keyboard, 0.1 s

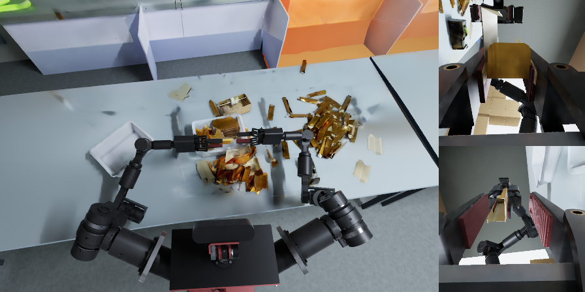R 102 1061 625, -100 -1 -5, -1 99 -13, 46. L 0 1034 580, 100 1 4, 0 -99 13, 26. Camera 1313, 0 88 48, 100 0 0

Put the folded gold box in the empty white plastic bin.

R> z2 L> x5
